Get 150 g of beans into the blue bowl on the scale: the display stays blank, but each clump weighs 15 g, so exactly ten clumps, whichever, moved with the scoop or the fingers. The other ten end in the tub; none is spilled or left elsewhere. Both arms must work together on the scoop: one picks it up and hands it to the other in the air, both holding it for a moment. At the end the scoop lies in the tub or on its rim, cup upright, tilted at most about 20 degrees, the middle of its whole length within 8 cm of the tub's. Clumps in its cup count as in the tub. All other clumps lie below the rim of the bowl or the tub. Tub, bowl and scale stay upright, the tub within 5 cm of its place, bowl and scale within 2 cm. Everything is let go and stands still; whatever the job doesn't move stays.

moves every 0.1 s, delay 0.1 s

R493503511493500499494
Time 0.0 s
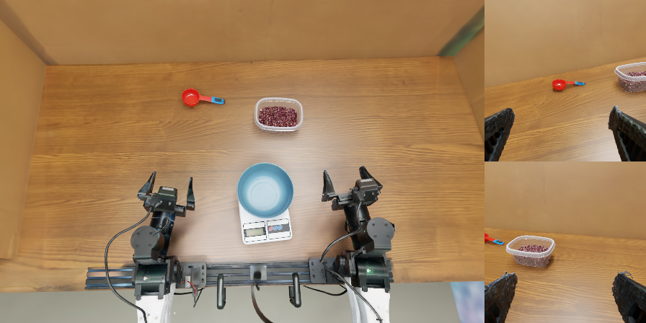C570 R564679309488502599599494512092 L447678307512506599598515487091

R485506522487499498494
R476508537478499496486
R475496546477502495489
R473490554477503495485
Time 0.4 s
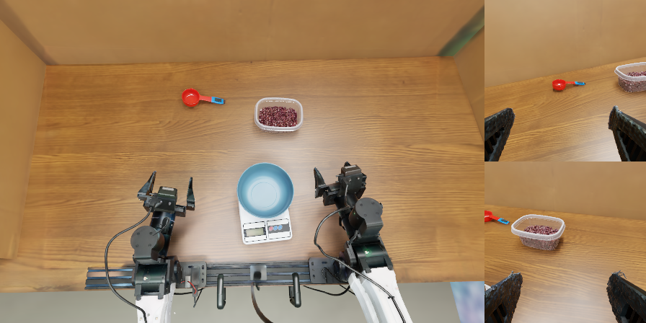C570 R556687316482527595598494520079 L447678307512506599598515487091

R473489557478504496490
R471491557477503496485
R468491558477502497489
R465489560479501498485
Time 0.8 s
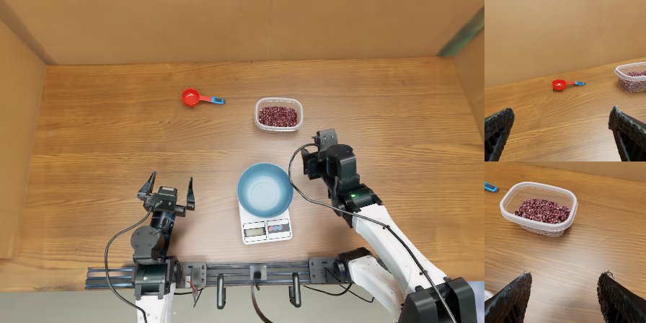C570 R547692332486562577597493523059 L447678307512506599598515487091

R462491560479501498490
R460493560478500498485
R458494561478500499489
R460494557481499500487
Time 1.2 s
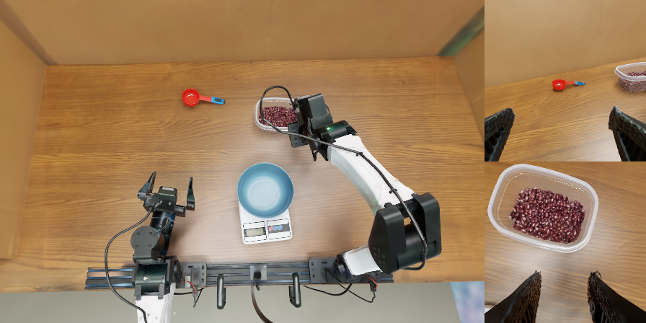C570 R537695349493586550597494524040 L447678307512506599598515487091

R461495552484499501492
R466495541488499502493
R470495534493499503500
R478495521498499503500
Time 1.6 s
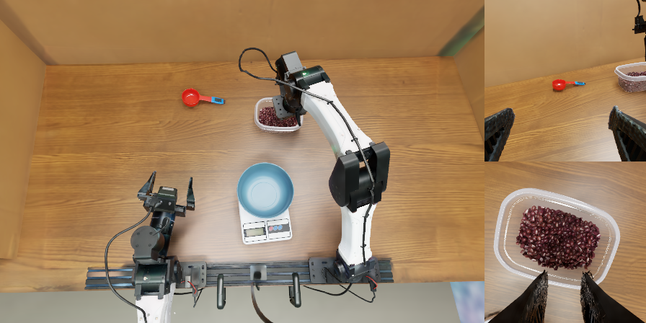C570 R529696363496596527597496526028 L447678307512506599598515487091

R483494513502499504500
R488494505502500503500
R489495503502500503500
R490495503
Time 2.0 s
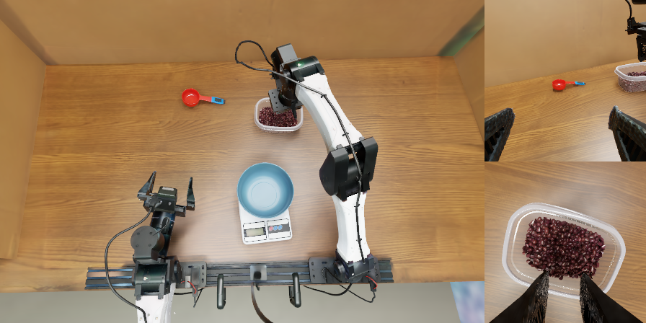C570 R527696366495597525597498526028 L447678307512506599598515487091

R490496503
R490496503
R490496503
R489500505500493501500
R489504508499486501500
R489513509496477499500
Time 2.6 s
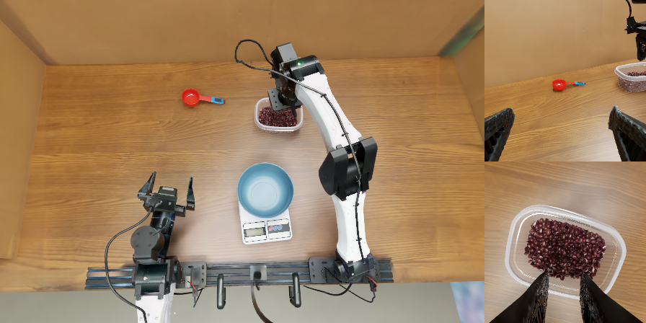C570 R526695367494597525596499527027 L447678307512506599598515487091

R491520509494470498500
R492523511498468499500
R494524513503468500500
R496525509502477501500
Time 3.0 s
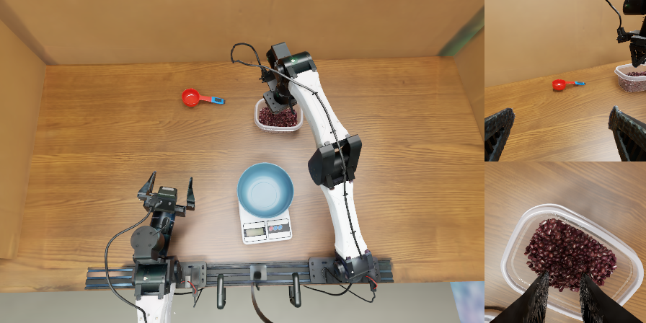C570 R523702369490598518586499552027 L447678307512506599598515487091

R500529502497486499500
R502526502496493499500
R503529503496497499500
R502522503497503500500
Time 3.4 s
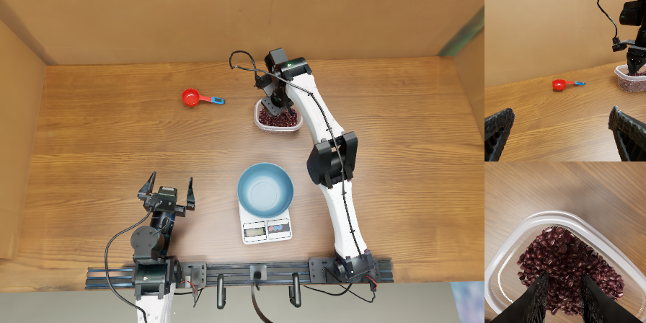C570 R522710370489598515577499564027 L447678307512506599598515487091

R502512504500509501500
R502509504501514501507
R504509499499517500507
R506508497498518500509
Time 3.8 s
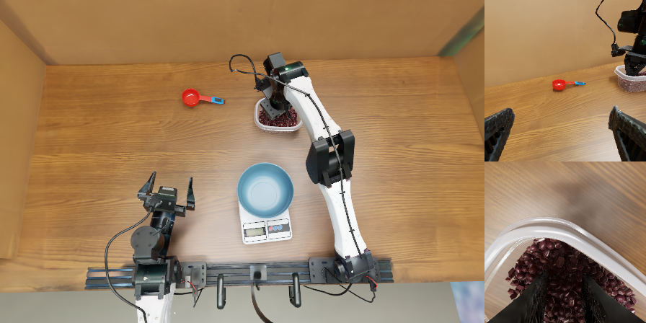C570 R522714371489598515581500558031 L447678307512506599598515487091

R507509497498519500506
R506511496498519499508
R507512495498519498506
R507514495498519497508
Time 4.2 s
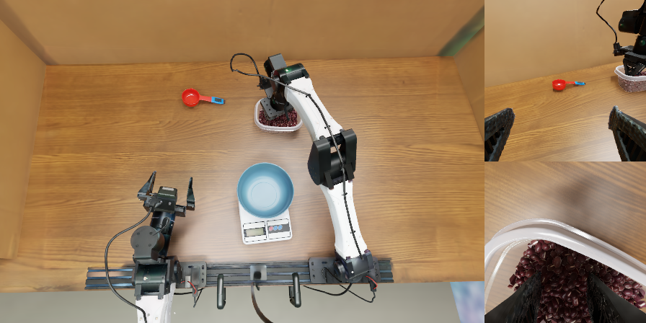C570 R521714371489598517590502544042 L447678307512506599598515487091

R509516494498520497506
R510518493497520496509
R510520492496520496506
R509522491495520496509
